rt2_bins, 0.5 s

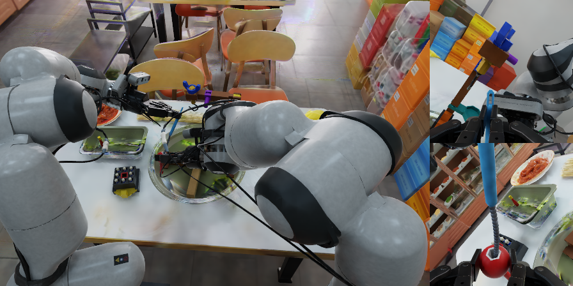R 436 225 172, 21 89 -39, 64 -43 -63, 40. L 519 172 296, -19 -97 -17, -83 7 55, 10. Camera -120 -2 952, 63 5 -78, 8 -100 0

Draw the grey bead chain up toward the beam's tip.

0 123 132 119 128 128 128 252 128 128 128 128 128 128 255
